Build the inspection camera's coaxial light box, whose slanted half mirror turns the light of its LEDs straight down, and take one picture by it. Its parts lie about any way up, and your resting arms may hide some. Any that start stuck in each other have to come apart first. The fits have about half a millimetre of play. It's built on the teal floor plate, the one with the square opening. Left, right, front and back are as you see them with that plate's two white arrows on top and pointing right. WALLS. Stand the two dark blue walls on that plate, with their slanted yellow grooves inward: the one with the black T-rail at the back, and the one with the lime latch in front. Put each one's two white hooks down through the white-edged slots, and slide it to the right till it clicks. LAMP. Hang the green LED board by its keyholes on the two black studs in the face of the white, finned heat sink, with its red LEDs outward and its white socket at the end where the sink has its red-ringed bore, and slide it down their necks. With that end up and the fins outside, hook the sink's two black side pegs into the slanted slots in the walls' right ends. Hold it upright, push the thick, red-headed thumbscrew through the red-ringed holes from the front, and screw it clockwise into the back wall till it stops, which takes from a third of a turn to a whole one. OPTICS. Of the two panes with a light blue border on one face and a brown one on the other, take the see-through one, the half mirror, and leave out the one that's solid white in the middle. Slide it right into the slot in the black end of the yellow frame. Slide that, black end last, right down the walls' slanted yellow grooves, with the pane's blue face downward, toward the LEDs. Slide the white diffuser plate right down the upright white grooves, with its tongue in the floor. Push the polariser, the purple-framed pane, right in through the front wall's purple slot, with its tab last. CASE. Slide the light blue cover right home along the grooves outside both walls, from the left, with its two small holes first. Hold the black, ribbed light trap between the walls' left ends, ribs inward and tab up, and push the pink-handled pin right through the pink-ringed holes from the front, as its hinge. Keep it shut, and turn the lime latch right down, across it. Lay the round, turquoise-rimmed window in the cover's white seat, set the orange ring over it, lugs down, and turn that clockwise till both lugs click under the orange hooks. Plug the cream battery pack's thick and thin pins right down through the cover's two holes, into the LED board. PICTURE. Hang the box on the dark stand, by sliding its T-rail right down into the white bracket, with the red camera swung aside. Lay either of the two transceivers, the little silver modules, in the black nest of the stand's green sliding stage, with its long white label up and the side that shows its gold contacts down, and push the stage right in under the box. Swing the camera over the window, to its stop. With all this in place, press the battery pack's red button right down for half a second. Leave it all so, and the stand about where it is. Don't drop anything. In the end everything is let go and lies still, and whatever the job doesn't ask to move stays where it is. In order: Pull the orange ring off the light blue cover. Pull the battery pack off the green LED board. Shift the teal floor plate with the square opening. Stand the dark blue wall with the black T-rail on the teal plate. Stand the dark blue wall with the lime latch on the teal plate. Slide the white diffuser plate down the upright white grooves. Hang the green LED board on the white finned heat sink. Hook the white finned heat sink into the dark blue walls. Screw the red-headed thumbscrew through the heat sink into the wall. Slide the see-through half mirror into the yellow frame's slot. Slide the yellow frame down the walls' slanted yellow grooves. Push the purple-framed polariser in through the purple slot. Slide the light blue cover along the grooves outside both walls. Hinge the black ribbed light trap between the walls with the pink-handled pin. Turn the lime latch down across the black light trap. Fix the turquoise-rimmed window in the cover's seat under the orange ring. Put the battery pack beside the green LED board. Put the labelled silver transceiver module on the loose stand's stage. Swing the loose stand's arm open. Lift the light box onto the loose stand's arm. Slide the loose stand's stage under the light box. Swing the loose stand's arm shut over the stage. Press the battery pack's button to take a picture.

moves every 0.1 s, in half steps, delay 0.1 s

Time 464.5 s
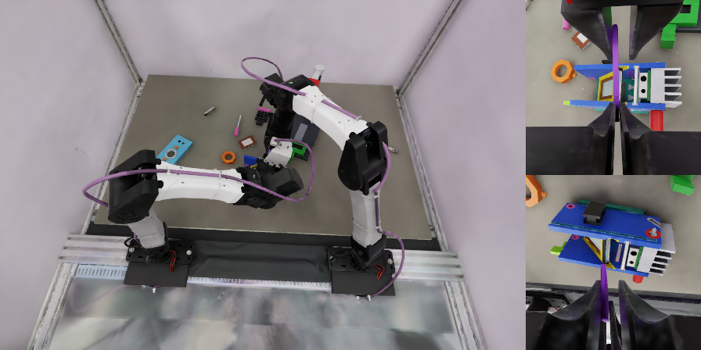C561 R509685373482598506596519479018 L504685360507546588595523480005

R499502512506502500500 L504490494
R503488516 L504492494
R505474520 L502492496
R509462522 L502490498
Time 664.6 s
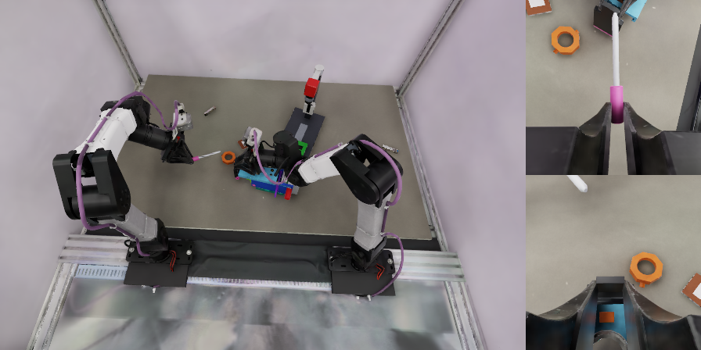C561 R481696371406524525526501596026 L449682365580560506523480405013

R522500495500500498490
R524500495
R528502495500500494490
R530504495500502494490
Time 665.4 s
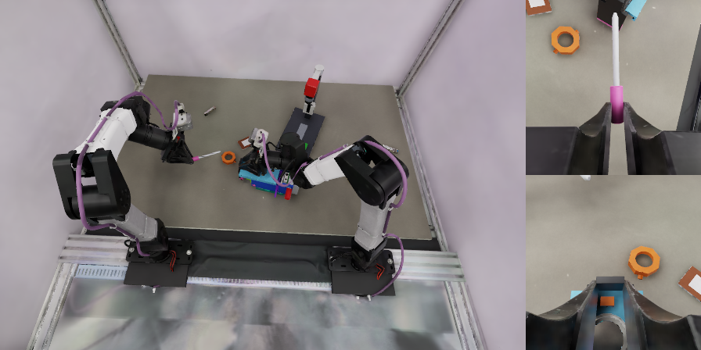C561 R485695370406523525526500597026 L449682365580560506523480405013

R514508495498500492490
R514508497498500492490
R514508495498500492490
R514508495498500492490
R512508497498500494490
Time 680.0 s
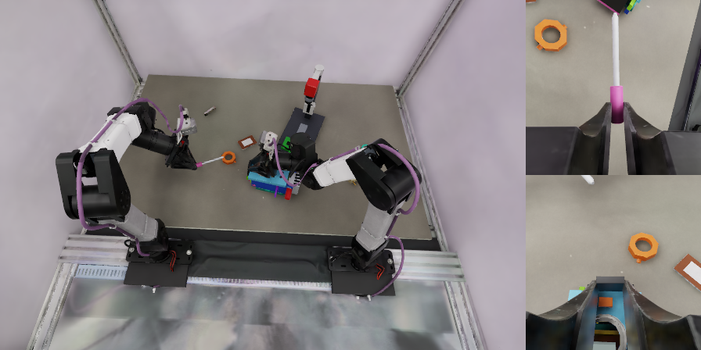C561 R492695368406524522522496597026 L453688361580560502526468409013

R502502506500502500490 L532524504490474494490
R500504504 L534522506490474492490
L536524508490474492490
L537522510492474492490
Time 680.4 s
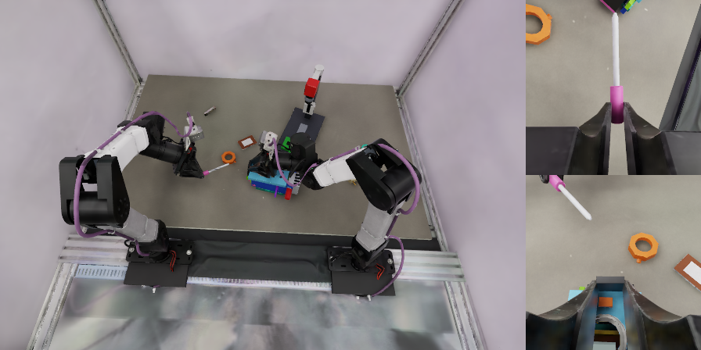C561 R492695368406524522522496597026 L457695358580560504535459416013

L537522510492474492490
L537522512492474492490
L535522514492474492490
L533520518498480494490
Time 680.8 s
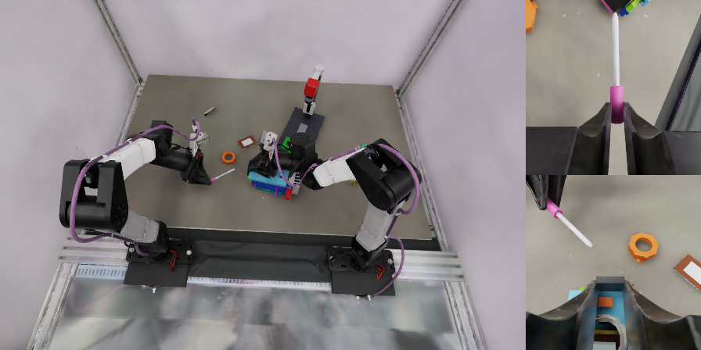C561 R492695368406524522522496597026 L462701355581558506542449425013

L529516521506486496490
L527512525512490497490
L521512525514492499490
L517512525514492501490
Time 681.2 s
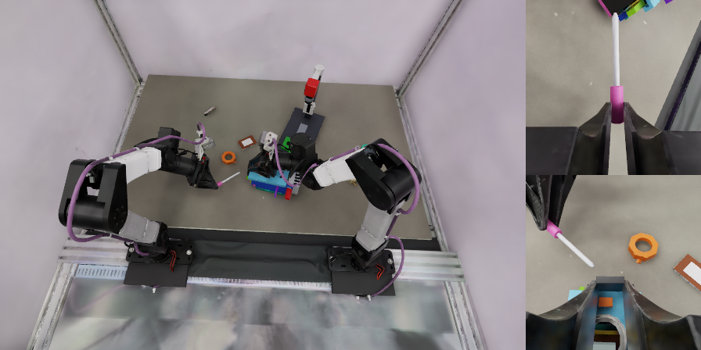C561 R492695368406524522522496597026 L467704353582556507544446428013

L509506528514494501490
L509504526512494503490
L511502524512494503490
L515506517510494504490
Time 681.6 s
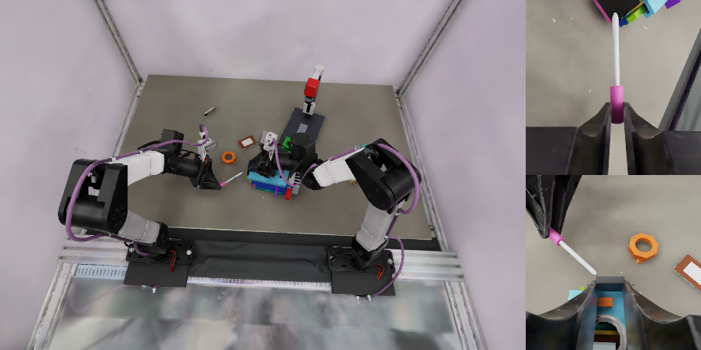C561 R492695368406524522522496597026 L469705354583556509544446428013

L515508515510494504490
L511504520510494504490
L505500524512494503490
L501498526512494503490
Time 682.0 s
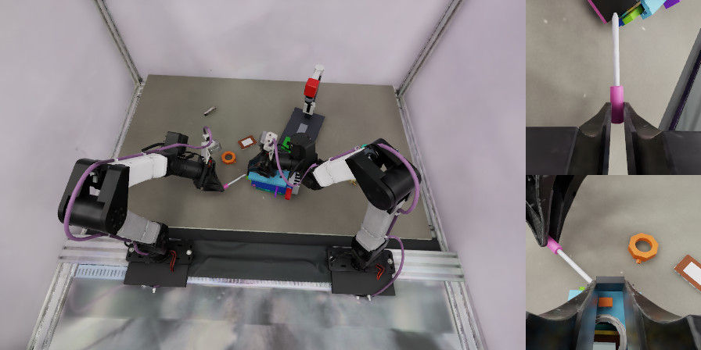C561 R492695368406524522522496597026 L471706353582556508544446428013

L499498524512494503490
L499498522510496504490
L499498522510496504490
L499498518510496504490
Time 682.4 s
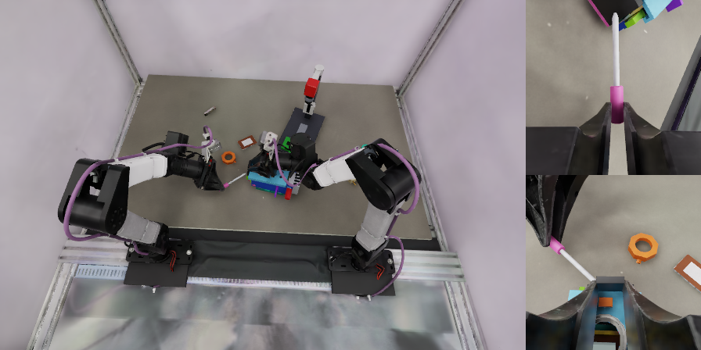C561 R492695368406524522522496597026 L471706354582556510545447428013

L501498516508498502490
L500496510506498500490
L500496504
hold
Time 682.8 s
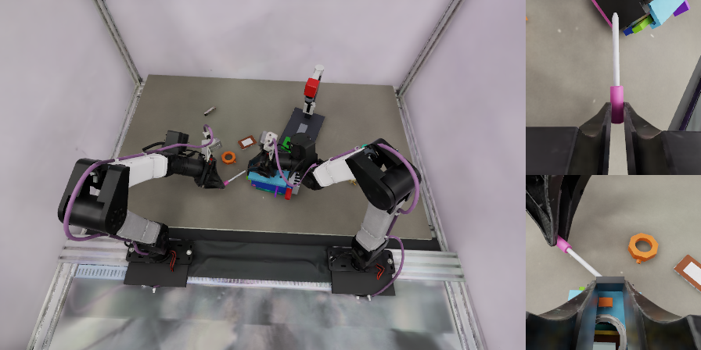C561 R492695368406524522522496597026 L471706356581557513546450427013

hold
hold
hold
hold
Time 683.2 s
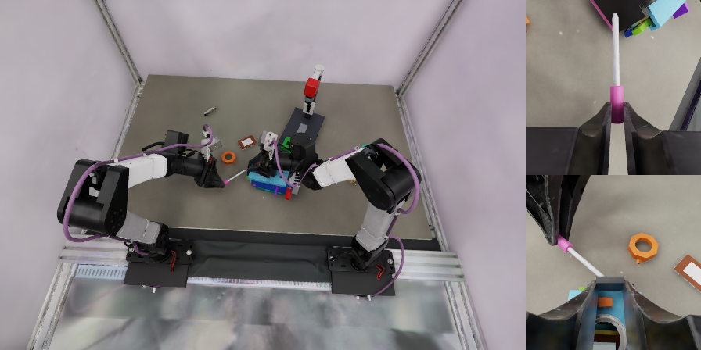C561 R492695368406524522522496597026 L471706356581557513546451426013

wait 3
L506498498
L512498495
L512498495
L514498497
L514498499
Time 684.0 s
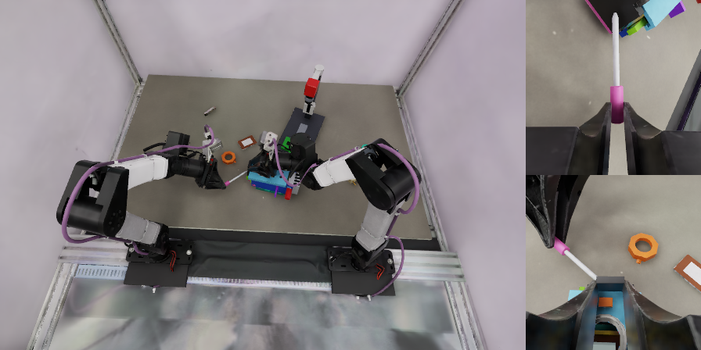C561 R492695368406524522522496597026 L472706355582556512546449427013

L512498501
L508500502
L506500504
L504500504
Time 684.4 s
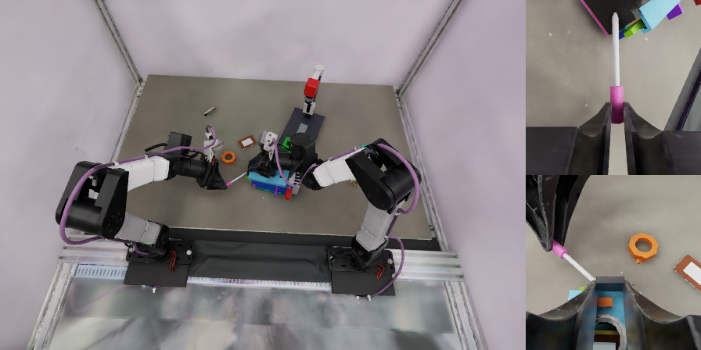C561 R492695368406524522522496597026 L473706355582557513546449427013

L504498504
L504498504
L504498504
L504498502
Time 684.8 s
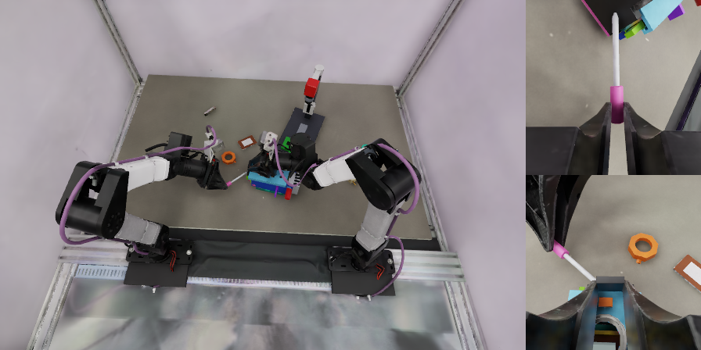C561 R492695368406524522522496597026 L473706355581557513547450427013

L504498502
hold
hold
hold
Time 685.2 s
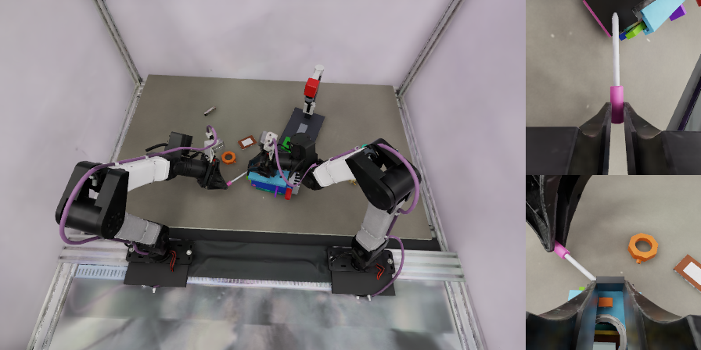C561 R492695368406524523522496597026 L473706355581557513547450427013

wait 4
R500502502500500498514
R500502502500500498505
hold
R500504498
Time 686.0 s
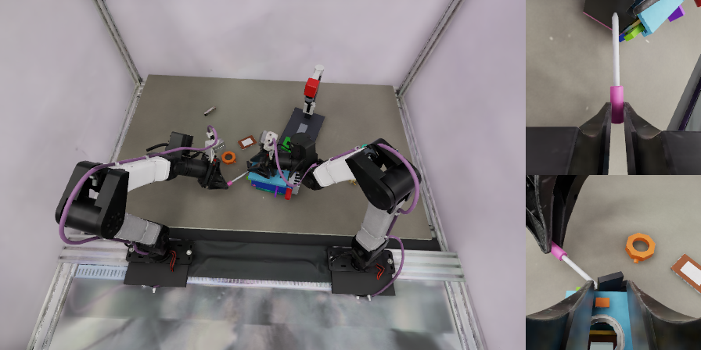C561 R492695368406524523523496597031 L474706355581557513546451426013

hold
hold
hold
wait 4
R500502500500500498512
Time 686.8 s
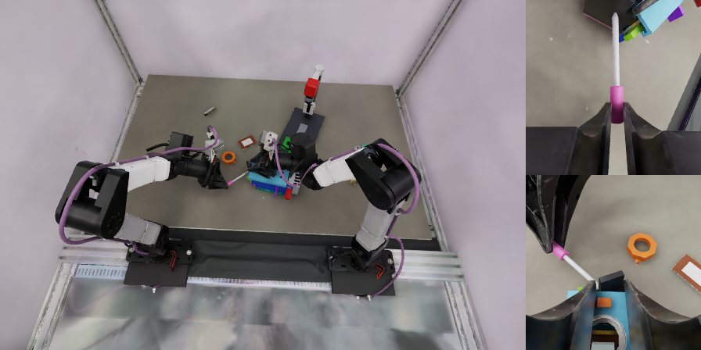C561 R492695368406524523523496597032 L474706355581557513546451426013

R500502500500500498512
R500502500498500498510
R500504496
R500504496
